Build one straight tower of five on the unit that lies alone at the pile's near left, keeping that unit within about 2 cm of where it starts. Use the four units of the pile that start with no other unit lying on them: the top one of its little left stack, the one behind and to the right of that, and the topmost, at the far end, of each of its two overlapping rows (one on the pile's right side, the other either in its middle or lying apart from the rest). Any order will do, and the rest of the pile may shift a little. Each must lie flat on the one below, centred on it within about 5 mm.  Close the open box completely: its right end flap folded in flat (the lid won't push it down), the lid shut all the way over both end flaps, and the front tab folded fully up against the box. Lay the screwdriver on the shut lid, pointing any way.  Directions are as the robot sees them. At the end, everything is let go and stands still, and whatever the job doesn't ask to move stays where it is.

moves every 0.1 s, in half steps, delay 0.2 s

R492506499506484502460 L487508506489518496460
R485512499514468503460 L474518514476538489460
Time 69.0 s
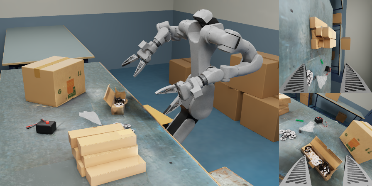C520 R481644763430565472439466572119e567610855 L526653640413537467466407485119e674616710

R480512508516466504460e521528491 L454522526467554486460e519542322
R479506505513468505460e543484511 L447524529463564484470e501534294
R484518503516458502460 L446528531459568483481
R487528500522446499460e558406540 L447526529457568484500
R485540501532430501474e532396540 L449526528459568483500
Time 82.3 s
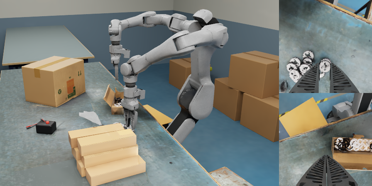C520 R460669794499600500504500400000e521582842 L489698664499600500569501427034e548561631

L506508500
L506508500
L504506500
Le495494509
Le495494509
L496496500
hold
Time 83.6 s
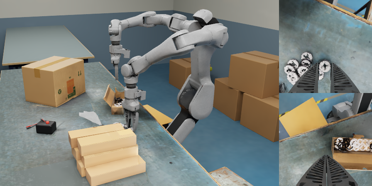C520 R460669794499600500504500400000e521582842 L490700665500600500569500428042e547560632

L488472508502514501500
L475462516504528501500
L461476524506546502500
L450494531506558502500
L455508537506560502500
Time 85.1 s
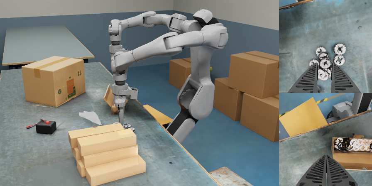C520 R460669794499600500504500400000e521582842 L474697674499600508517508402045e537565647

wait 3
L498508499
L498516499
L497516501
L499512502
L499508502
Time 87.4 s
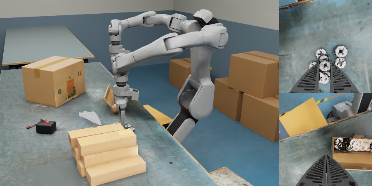C520 R460669794499600500504500400000e521582842 L476698674498600507519507402034e538565645

L522488476490470509500
L525494477491470512500
L526496476492470510500
L526496476490470509500
L526498476490470509500
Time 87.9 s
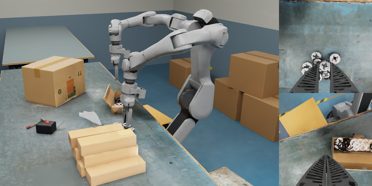C520 R460669794499600500504500400000e521582842 L483696670490599498541502409034e546559633

L528500476492470510500
L520506480493476508500
L512514485494484504500
L507512492497492501500
L504506495
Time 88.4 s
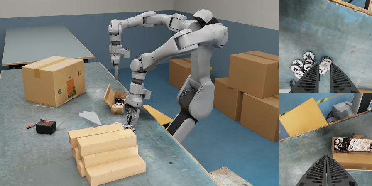C520 R460669794499600500504500400000e521582842 L489696665484598488561500421034e551559628

L501502496
L500502496
L500502496
L500502496
L500500496
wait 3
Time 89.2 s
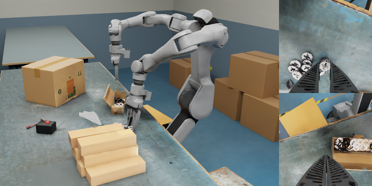C520 R460669794499600500504500400000e521582842 L489698664484598487563500422034e550560628

L501502498
L500504500
L500506500
L500506500
L499502502500500500514e495492507
L500500504500500500511e495490507
L497496503501500503506
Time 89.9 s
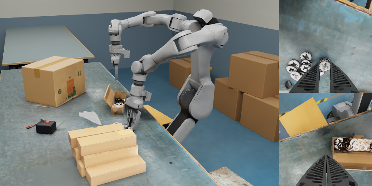C520 R460669794499600500504500400000e521582842 L490699664484598486563499422037e550560628

L499498504
hold
hold
L500492500
L500484500
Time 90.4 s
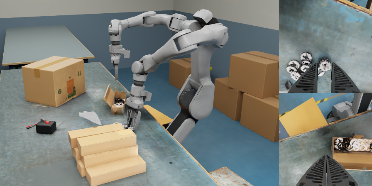C520 R460669794499600500504500400000e521582842 L490699664484598487563500422044e550560629

L487476506501490496500
L475472516502482494500
L454484526503470491500e456496556
L443500532505458487500e439510578
L431500536502458488500
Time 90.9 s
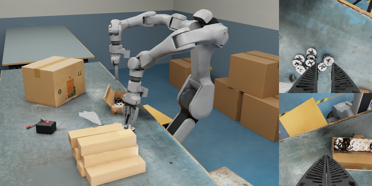C520 R460669794499600500504500400000e521582842 L486694666488598487570499429044e548558633

L442506536502460488500
L453510534504466489500
L459512532503468491500e464528587
L466512528503474491500e469524589
L462506527503480492500
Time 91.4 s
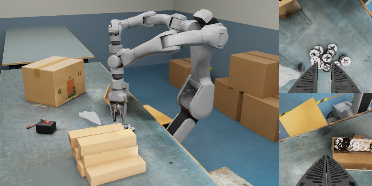C520 R460669794499600500504500400000e521582842 L470693673503599488591493459044e535564651

L478516520502486494500
L493526519503492497500
L501518513
L505508510e498500516
L504502508e500496513
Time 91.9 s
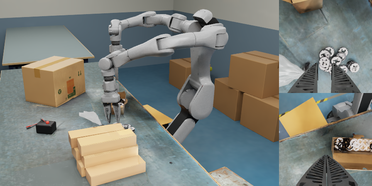C520 R460669794499600500504500400000e521582842 L464696676508599491596489473044e530571667

L494496504
L499498504
L500500504
hold
hold
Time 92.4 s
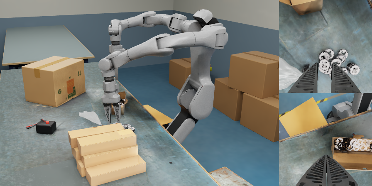C520 R460669794499600500504500400000e521582842 L464697678509599492596489473044e530571668

hold
L497508497
L495516496
L502520501
L506518502
L504512501e499502519
L503510499e499498521
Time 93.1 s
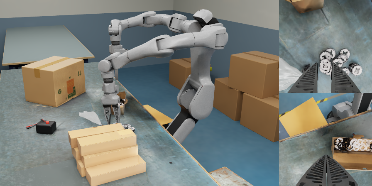C520 R460669794499600500504500400000e521582842 L464699677509599492596489473044e530573670

L494498504499502502495
L498498506499502502495
L500500504500500500495
L501500498500498500495
L503500499501498498495
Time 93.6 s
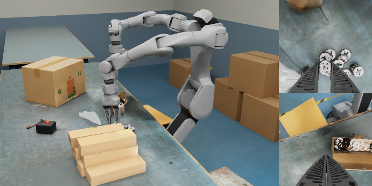C520 R460669794499600500504500400000e521582842 L464700677508599491595490472039e530573672

L504502501501500498495
L502502505500500500495
L502502505500500500495
L499494502500500500508
L499486502
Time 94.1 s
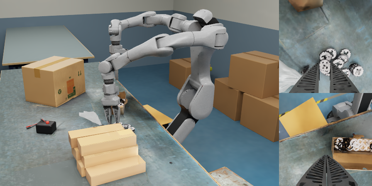C520 R460669794499600500504500400000e521582842 L464700677509599491596489473034e530572672

L508472496
L515462488
L526468476502498505500
L538480467504498506500
L550486457504498506500e529430432
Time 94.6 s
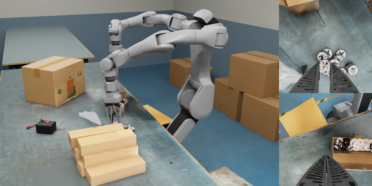C520 R460669794499600500504500400000e521582842 L467696677509599492595489472034e531566667

L556490457505498508500e535434434
L553486460505500508500
L556488459505498508500
L548494462504498508500
L540494468502498505500
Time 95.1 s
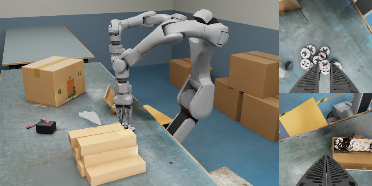C520 R460669794499600500504500400000e521582842 L482695669503600497596496471034e538552650

L521502478
L508512484501500503500
L500508489
L501504496
hold
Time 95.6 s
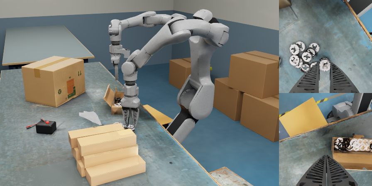C520 R460669794499600500504500400000e521582842 L489696664500600500596500472034e544548641

hold
L499504497
L499506497
L499506497
L498504495
L497502497499500502514
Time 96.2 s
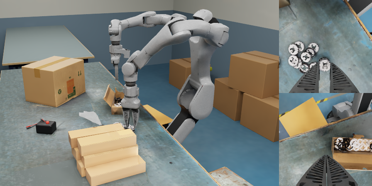C520 R460669794499600500504500400000e521581842 L489697664500600500596500472034e544549641

Re500486500 L499502497499500502512
Re500486500 L500500496500500500506
R482482496 L498498495
hold
R508508503
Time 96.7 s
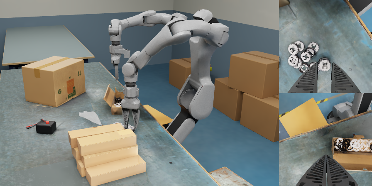C520 R460669794499600500504500400000e521580842 L489697663500600500596500472044e544549641

R502534501501504498500 L500492500
R490556498 L500484500
R492570497501504498500 L500464500
R496572492501506498500 L499448502
R499548478 L497442503
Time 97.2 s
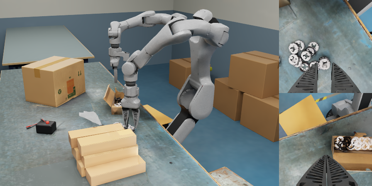C520 R459676793499600499502499400000e520581841 L489695663500600500596500472044e545548640

R504526467 L494442504
R504516461e478482484 L496454505
R508514462e478478484 L496464505
R493502461 L498478506
R497510467 L500490506
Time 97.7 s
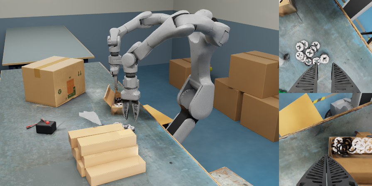C520 R459686787500600500499500400000e516581838 L489684662500600499596500472044e549541640

R505520481 L502496507
R510524489 L500496506
R510520497 L498498506
R508518501e495488496 L498498506
R506512502e497486497 L499498504
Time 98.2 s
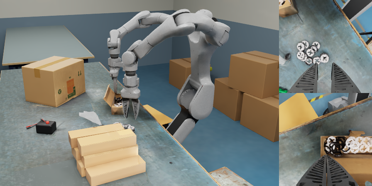C520 R459689781499600499499499400000e513580836 L489682663500600499596500472044e550540640

R490494498
R495464496
R498436493
R496408482
R492392476
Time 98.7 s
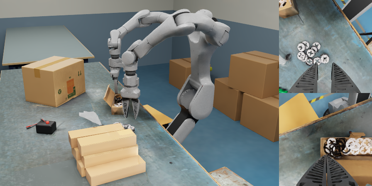C520 R460687780500600500499500400000e512577835 L489682663500600500596500472044e550540640

R459416455
R432446436e440446431
R419476430e430456406
R411486429
R434524435
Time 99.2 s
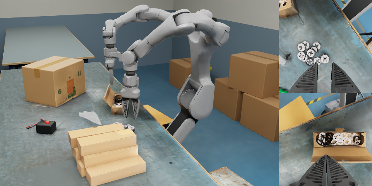C520 R451669769500600499499499400000e506570828 L489682663500600500596500472044e550540640

R454554445
R483570466
R502578482
R504562495
R503544497
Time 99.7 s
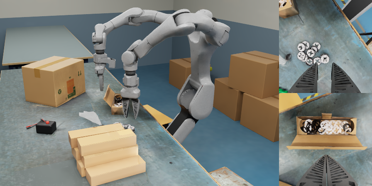C520 R439677754500600499500499400000e495572808 L489682663500600500596500472044e550540640

R497522501
R497506503
R496500505
R495498507
R495498507
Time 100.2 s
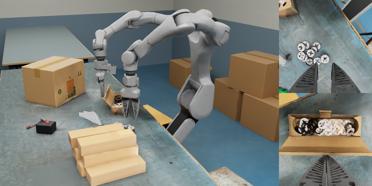C520 R440685753500600499500499400000e494576807 L489682663500600500596500472044e550540640

R493498506
R496498505
R497498503
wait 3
R510490502
R519482501
R525476501
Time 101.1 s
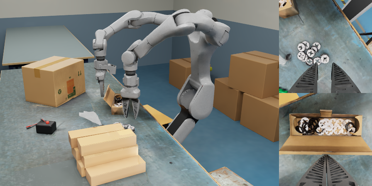C520 R440685754500600500500500400000e494575807 L489682663500600500596500472044e550540640

R528472500
R532470499
R537472499
R543476499
R548480498e517468528
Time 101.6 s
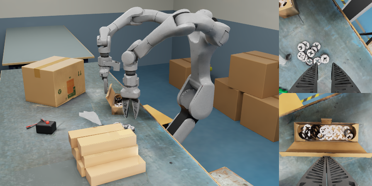C520 R447679754499600500500500400000e497570813 L489682663500600500596500472044e550540640

R552490498e516472525
R550492491
R551510495
R549522501
R543532499
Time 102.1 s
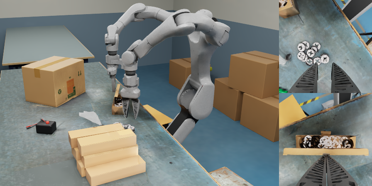C520 R459677753499600500500500400000e500566820 L489682663500600500596500472044e550539640

R537538499
R528538500
R523538502e499504497
R515532501e498502495
R507522498
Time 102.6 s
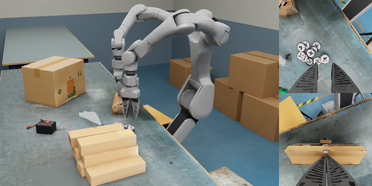C520 R468685753499600500500500400000e502567823 L489682663500600500596500472044e550539640

R504518500
R506518500
R506512502
R504506501
hold
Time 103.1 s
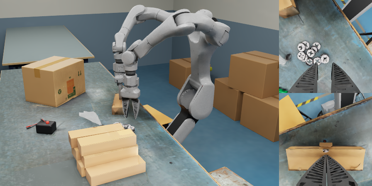C520 R469690753499600499500499400000e502568822 L489682663500600500596500472044e550539640

R502502501
hold
R504502501
hold
R522484499
R539466499
R561472497
R578488497
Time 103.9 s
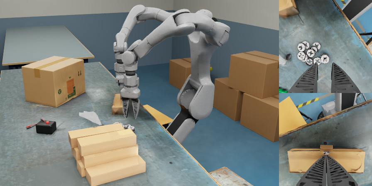C520 R472689754500600500500500400000e502568823 L489682663500600500596500472044e550539640

R556524497
R527554497
R515562501
R510556502
R495524502
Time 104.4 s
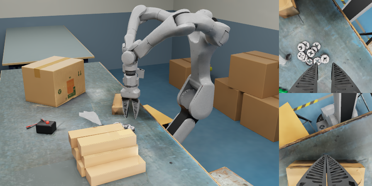C520 R485693753499600499500499400000e505569827 L489682663500600500596500472044e550539640

R488494504
R487480501
R484474496
R484476496
R484478498
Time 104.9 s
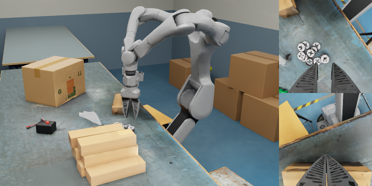C520 R483696754500600500500500400000e504570826 L489682663500600500596500472044e550539640

R485480499
R488482498
R492480499
R496478499
R482486498
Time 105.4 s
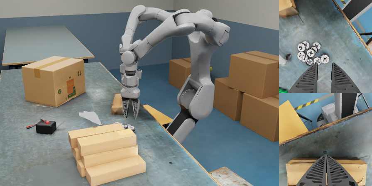C520 R480692754499600500500500400000e504569825 L489682663500600500596500472044e550539640

R471494498
R471500498
R480502497
R486504497
R492504497
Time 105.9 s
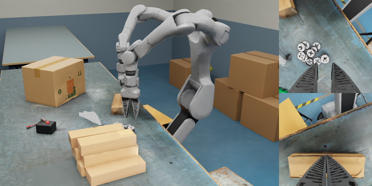C520 R474690754499600500499500400000e503568824 L489682663500600500596500472044e550539640

R497502497
R499502497
R497488497
R497476497
R499468497
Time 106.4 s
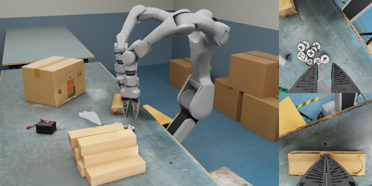C520 R472691754499600500500500400000e502568823 L489682663500600500596500472044e550539640

R501466496
R501478496
R501490496
R503494499
R501494498
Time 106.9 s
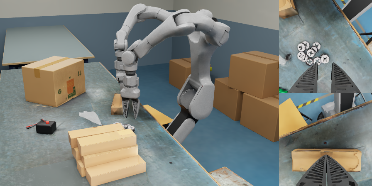C520 R472686754499600500499500400000e503566824 L489682663500600500596500472044e550540640

R501496498
R503496499
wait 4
R496480518 L473504488507482505495
R491458535 L445508476516466510495
R482448566500500500540 L416518456522448515495
R475446585500500500540 L402524447528436517495
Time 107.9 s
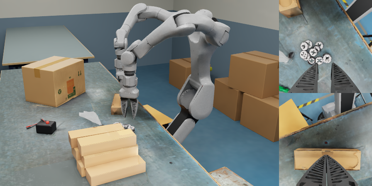C520 R471682756500600500500500400000e505566826 L485682662497600504598503479041e550541638

R465460600499502502537 L399528439531432516495
R465474606499502502515 L401530438531434516495
R468482610499502502506e545508540 L403532439531434516495e505580468
R468484610e540506532 L405534439531434516500e503582475
R461476601 L413542434529434513500
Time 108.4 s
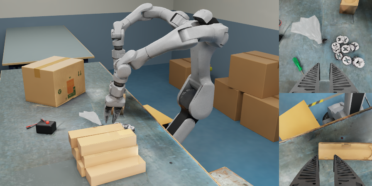C520 R466673780501600501500501400048e516568838 L456684652473594523592518536030e551555630

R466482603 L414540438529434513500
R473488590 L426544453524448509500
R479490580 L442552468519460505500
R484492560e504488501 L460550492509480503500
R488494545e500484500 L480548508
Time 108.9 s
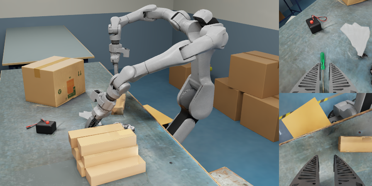C520 R459669805500600500500500400049e523570843 L431689638447582524557513581029e549572629

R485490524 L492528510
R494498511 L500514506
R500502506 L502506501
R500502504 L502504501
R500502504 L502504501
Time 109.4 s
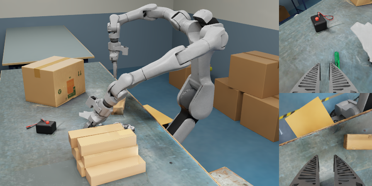C520 R457668812499600500499500400049e523569844 L427695638445580523552511585029e544579634

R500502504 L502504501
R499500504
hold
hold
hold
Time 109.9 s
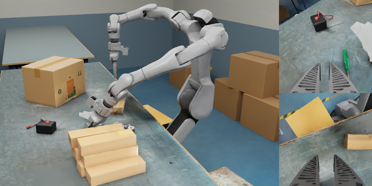C520 R457668812499600500500500400049e523569844 L427696638445580523552511584029e544579634

L506490517500500496500
L513480535500502494500
L522480551500504489500
L532486559500504487500
L528496557500504489500
L524506549499502491500
L512516532
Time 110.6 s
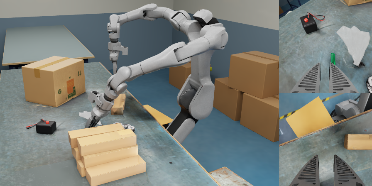C520 R457668812499600500499500400049e523569844 L432693651452584525556507582029e544574634

L501520522
L499514508
L500506504
hold
hold
